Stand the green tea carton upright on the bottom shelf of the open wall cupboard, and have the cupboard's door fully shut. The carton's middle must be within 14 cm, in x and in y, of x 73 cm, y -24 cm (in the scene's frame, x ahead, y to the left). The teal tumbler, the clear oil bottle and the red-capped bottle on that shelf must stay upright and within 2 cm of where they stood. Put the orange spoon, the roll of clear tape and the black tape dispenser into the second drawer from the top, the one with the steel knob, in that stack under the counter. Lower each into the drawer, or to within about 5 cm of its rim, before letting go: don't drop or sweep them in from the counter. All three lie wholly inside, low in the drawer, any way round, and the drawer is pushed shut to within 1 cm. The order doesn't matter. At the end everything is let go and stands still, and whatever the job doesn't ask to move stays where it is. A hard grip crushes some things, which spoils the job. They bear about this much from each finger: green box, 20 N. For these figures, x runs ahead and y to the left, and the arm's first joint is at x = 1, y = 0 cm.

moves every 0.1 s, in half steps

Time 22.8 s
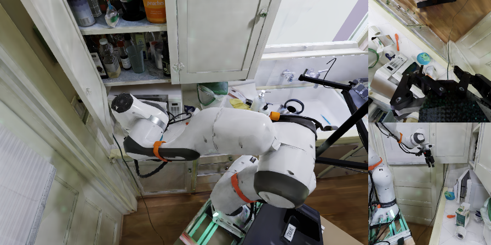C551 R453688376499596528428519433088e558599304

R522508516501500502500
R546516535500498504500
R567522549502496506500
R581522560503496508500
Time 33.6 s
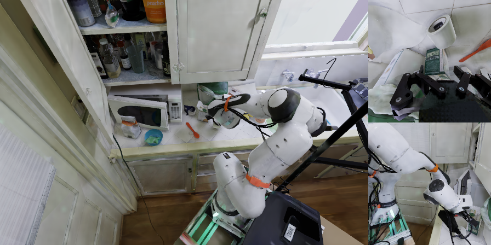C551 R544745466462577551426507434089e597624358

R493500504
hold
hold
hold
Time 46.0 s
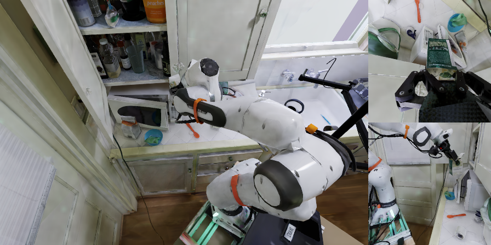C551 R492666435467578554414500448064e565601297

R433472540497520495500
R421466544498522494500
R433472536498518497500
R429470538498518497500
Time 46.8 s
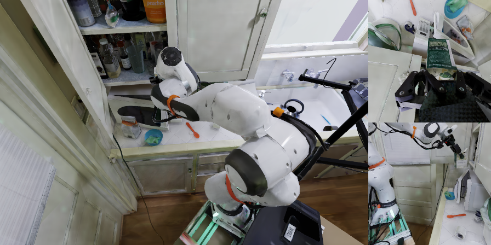C551 R472658442482579559406504467064e548598306

R425470546499520498500
R415464550498522497500
R427472542499516498500
R429474555500516500500
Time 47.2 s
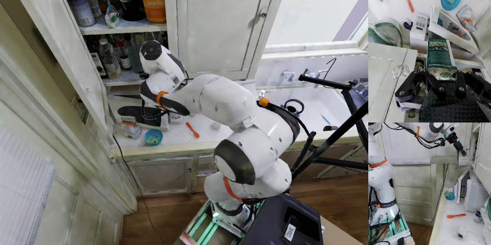C551 R462653447490578562403506476064e543598314

R432478568500518500500
R428478580500522500500
R436484567498516501500
R445492578499514503500
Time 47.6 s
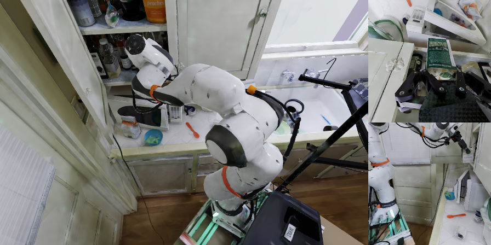C551 R456651454497577564401508485064e539598324

R457498589502514503500
R463502602504514502500
R465504582502510503500
R465510582500508504500
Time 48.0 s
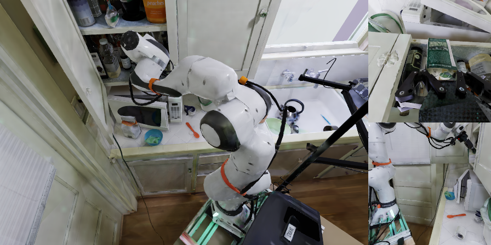C551 R454650467502574567400508494064e535601337

R469512577500508504500
R469512574502508503500
R470512560502506503500
R468522542
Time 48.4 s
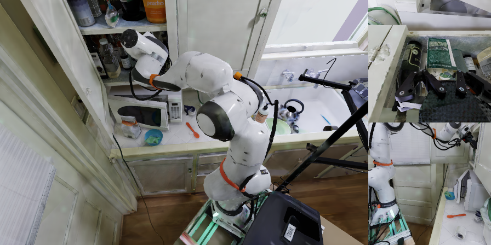C551 R453652478504573569400507499064e534604346

R468528525
R473526513
R474522512
R475518513
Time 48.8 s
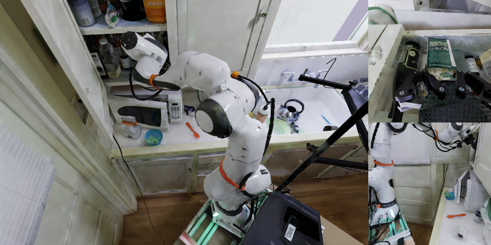C551 R452655480505573568400506500064e533605349

R477514512
R476514515
R476514518
R475516521
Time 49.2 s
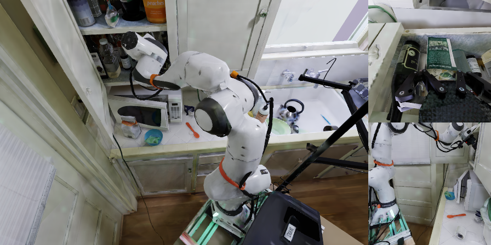C551 R452656482505573568400506500064e533606351

R476518522
R476516518
R477516512
R477516508
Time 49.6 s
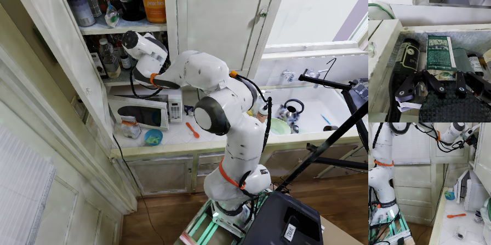C551 R452656484505573569400506501064e532607353

R476516503
R478516502
R478516502
R478516502
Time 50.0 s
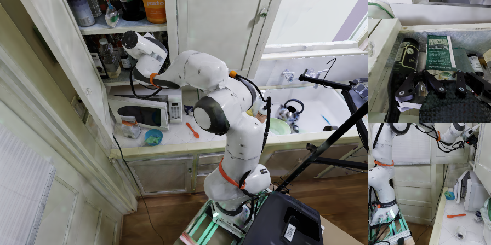C551 R452656484505572569400506500064e532607353

R480516499
R485516498
R488516496
R492516495
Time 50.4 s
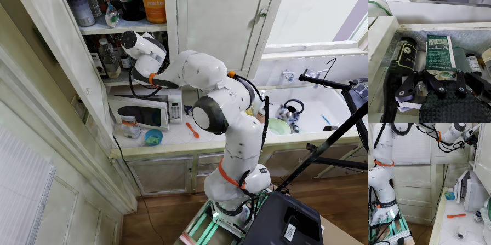C551 R450656485504572569400506499064e531608354

R494516494
R496514493
R496514493
R496514493
R496514493
R496514493
R496514493
R496514493
R496514493
R496514493496500500517
R496514493496500500517
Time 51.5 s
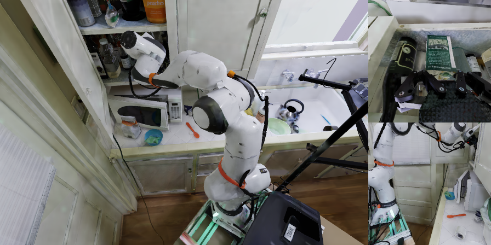C551 R449657485504572569400506499071e531608354

R496514493496500500514
R502508496
R508504497
R505504497
R507504496
R505504497
R505502497
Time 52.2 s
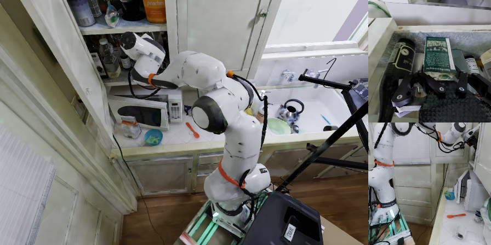C551 R449658485504573568400506499080e531608355

R505502497
R502502496
hold
hold
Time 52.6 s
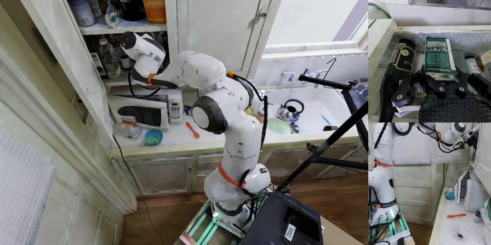C551 R449658485504573568400506499080e531608355

hold
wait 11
R503492475
R502486451
R504476429
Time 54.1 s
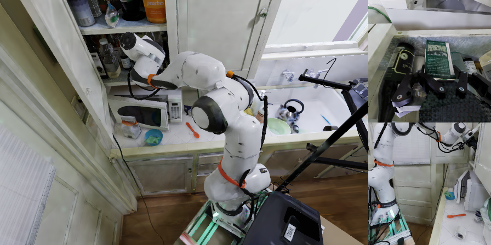C551 R448660482503575566400505498080e531608354

R509456411
R518444398507500500500
R523442388509502503500
R528446385510502505500
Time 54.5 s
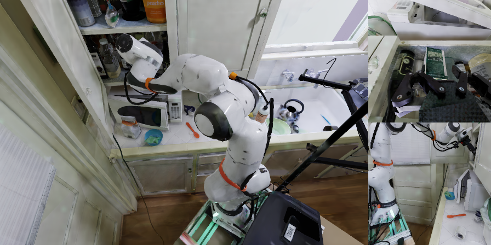C551 R446657470501576565400504497080e532604345

R529456412511502502500
R528462413513500509488
R524468411515500512488
R520472402515500516491
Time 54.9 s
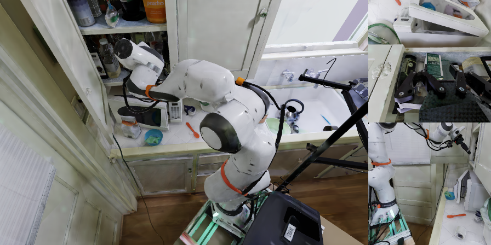C551 R447655458499575566400501497068e535600334

R524472416514500515500
R525472410514500515490
R526472407516500518490
R525474398516498521490
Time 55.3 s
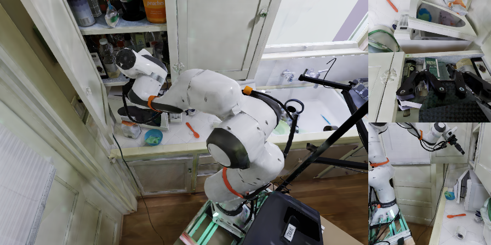C551 R446654446493573568400494495058e539598322

R527476412514500517500
R530476410515500519491
R528474406515500519491
R525476398516498521492
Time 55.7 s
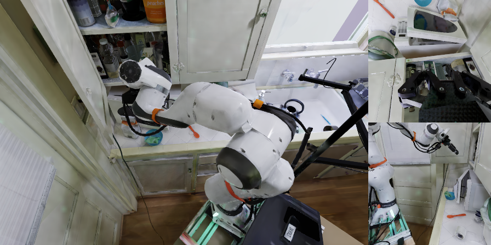C551 R446654433486570570401487494048e543598309

R526478414515498519500
R527478412515498519490
R527478409516500521490
R525478401515498524491
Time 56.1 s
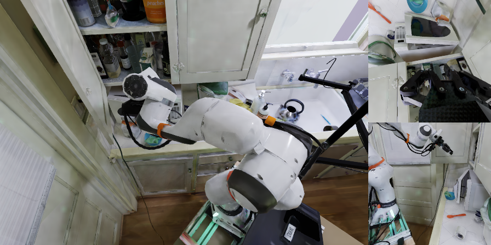C551 R447653423481567572402480492038e548600299

R524480416515500519500
R527480412515500519490
R524480408516500521490
R521482399515498524492
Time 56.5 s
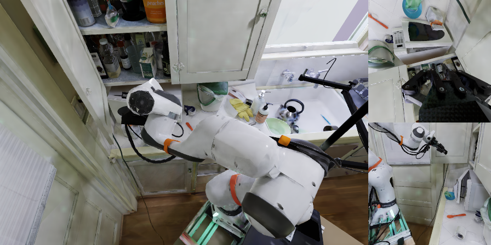C551 R447652410475563573404472491028e554603289

R522484415515498519500
R523484414515498519490
R524482411516500521490
R520484402514498522492
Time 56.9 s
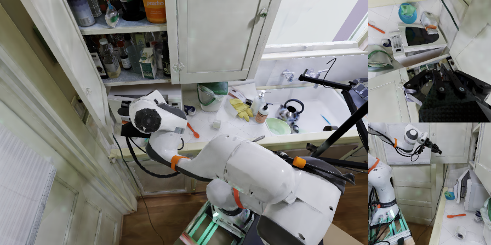C551 R447652396468558575408464488018e562609279

R521484418515500519500
R517486415515500519482
R513488416516502518482
R507490407516500518485
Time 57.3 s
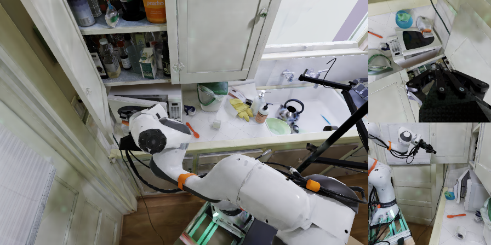C551 R447652383463553576410458486003e569615271

R509490425514502515495
R500492429514504507500
R491496430514508503500
R480500425513510499500
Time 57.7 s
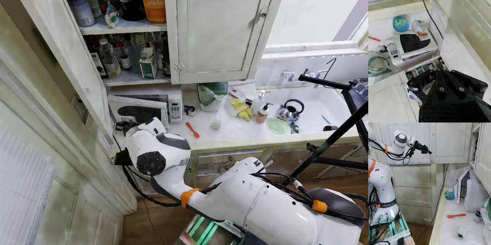C551 R444653371461549578412456483000e573621266

R483496440513510499500
R469494448513512491500
R459496455513516487500
R443500456513518480500
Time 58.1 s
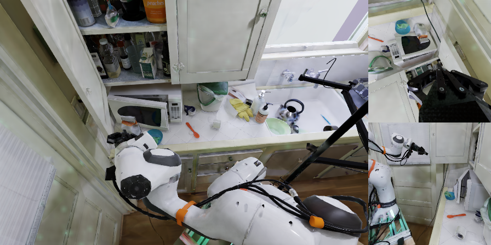C551 R439655360466548581409461484000e571623263

R446498471511516484500
R434502478509518480500
R428506484508520476500
R416510480508522471500
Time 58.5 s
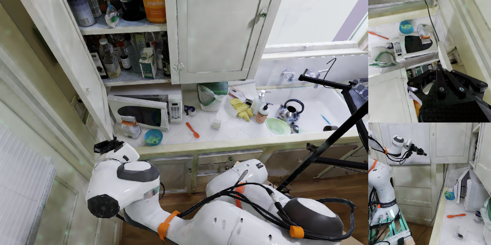C551 R431658354476549584404473489000e560622261

R431504489508516478500e397476516
R428502491508516478500e389478524
R426504493508518476500
R417504489509520470500
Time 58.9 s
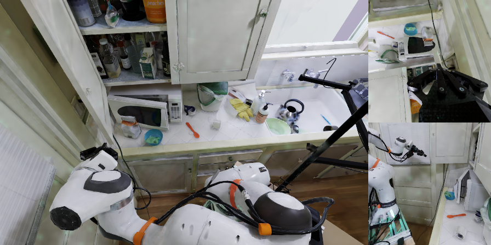C551 R421662349488551585401485496000e545619264

R410502519512518471500
R415494550513516475500
R428490570512512478500
R453486561511508484500
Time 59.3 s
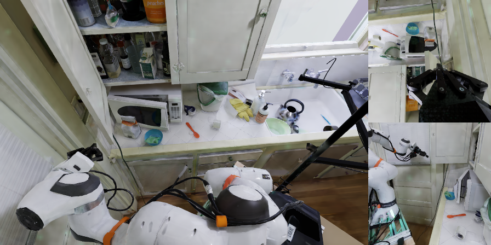C551 R410664353499551586400496502000e528620267

R470482557511506488500
R485482550511504491500
R491484549512502492500
R494486549512502492500
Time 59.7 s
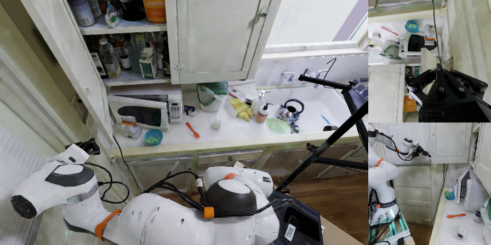C551 R407663358502551586400498503000e523619270

R491490546513502494500
R490490544511500495500
R486490542511500495500
R486490542511498495500
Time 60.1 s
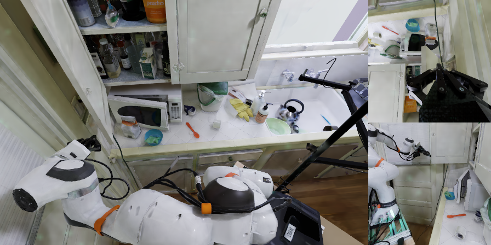C551 R408663361503551586400498505000e522619272

R484490541511498495500
R484492539512496497500
R484492534512496497500
R485492529514496496500
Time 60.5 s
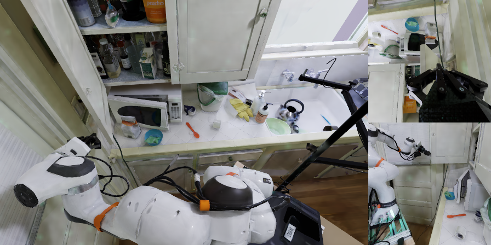C551 R407663363503552586400498505000e521619272

R487494525513498494500
R487494525513498494500
R487492525511498495500
R489492524511498498500
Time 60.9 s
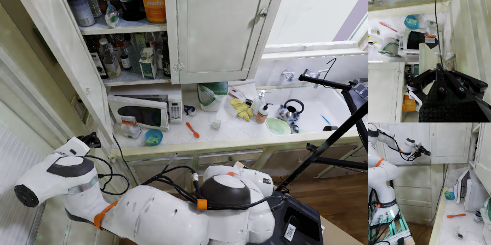C551 R407663365503549587400499504000e520619273

R494494516509498499500
R497496507
hold
hold
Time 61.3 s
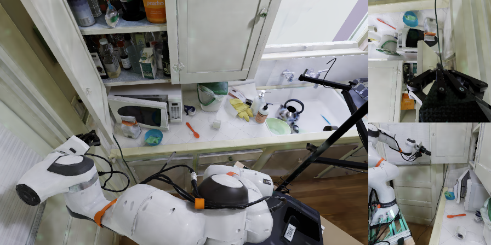C551 R406662367503547588400500503000e519619273

hold
hold
hold
hold
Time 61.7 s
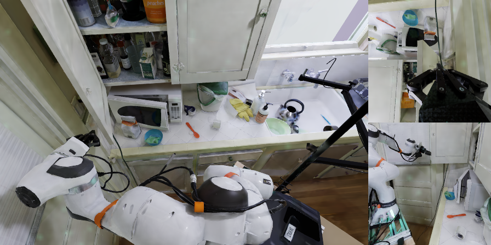C551 R406662366503546589400500503000e519620272

hold
hold
hold
R519500507
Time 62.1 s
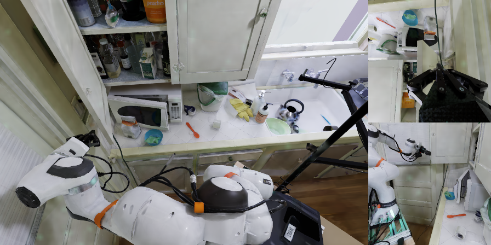C551 R406662366503546589400500503000e519620272

R536500512
R552500519
R563502517497498499500
R572504520493496500500
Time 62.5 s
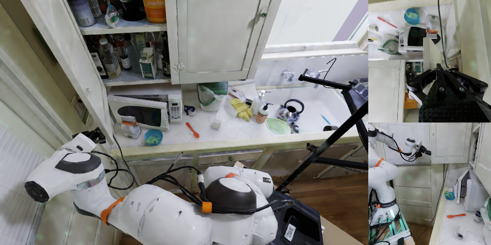C551 R412661370503546589400498504000e524619271

R579508523489492498500
R590512533485488495500
R596518538480486494500
R577524531481486493500
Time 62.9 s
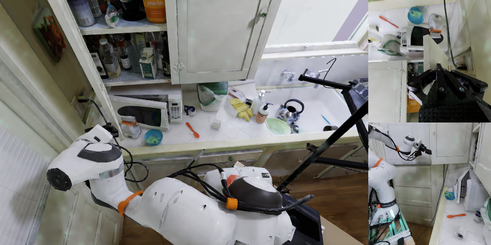C551 R422659374500549587400496502000e533616270

R575528535478484492500
R573530536477482491500
R571530537477480491500
R575532542476480492500
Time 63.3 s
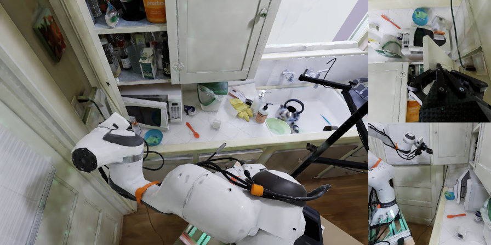C551 R432658380495555583400497496000e543612273

R575534547473478491500
R575536547473478491500
R573538551472476490500
R570538553472476490500
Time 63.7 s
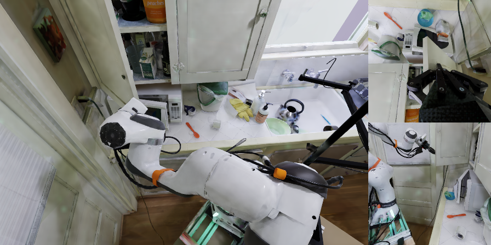C551 R445658391488564576401498487000e553609277

R567538552473476491500
R563540557475478490500
R557540559477480491500
R552540559477480491500
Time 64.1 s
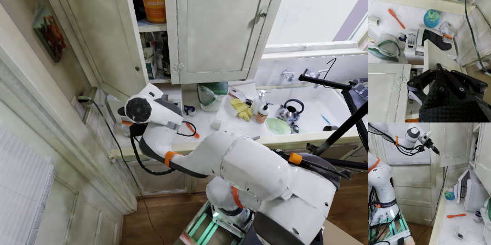C551 R456658401484570570402499479000e559606282

R545540564481482493500
R542540566484484494500
R537540569486484493500
R532540572487488494500
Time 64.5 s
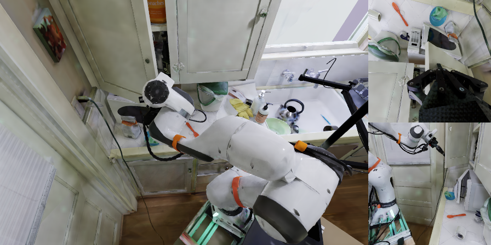C551 R465658413482572566403499474000e561604287

R527540575490490495500
R521538574491490497500
R519534581494492494500
R517530589497494495500
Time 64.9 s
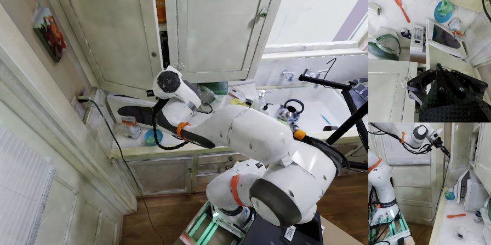C551 R470659424479573565404497472000e560602293

R513528587497496495500
R510528593498498494500
R507528600500498493500
R502528584500498493500
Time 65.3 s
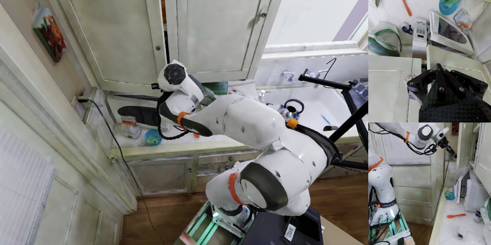C551 R474659436479572567404497474000e556600299

R498528587500498493500
R498528589500498493500
R496526590500496493500
R493528590498496494500
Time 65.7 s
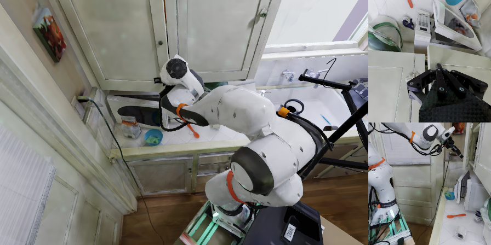C551 R476659445480570568403497475000e553598306

R489528569497496492500
R487530561497496492500
R485530555497494492500
R485528547496494493500
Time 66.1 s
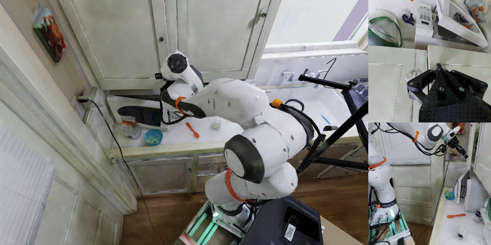C551 R476659454480570569403497475000e550597313

R486528545496494493500
R485530540496494493500
R483530530496494493500
R481532526496494493500
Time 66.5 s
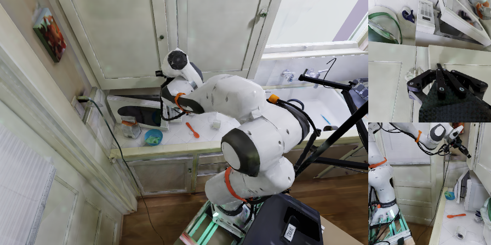C551 R476659458480570569403497475000e549597316

R483532525496494493500
R483532525496494493500
R485532524496496493500
R485532524496496493500
